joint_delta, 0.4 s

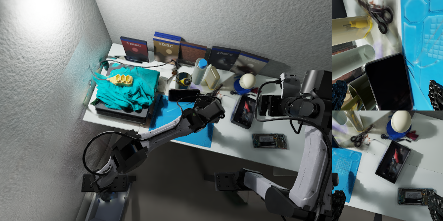R joints -13 77 98 -85 -5 -12, 271 -355 299, 45 -1 -89, 0 -100 1, 94. L joints -61 129 108 -35 -30 58, 347 -139 101, 67 -18 -72, -67 27 -69, 94. Camera 40 16 903, 33 1 -95, -1 -100 -1

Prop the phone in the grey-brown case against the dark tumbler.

L500500500496500500501
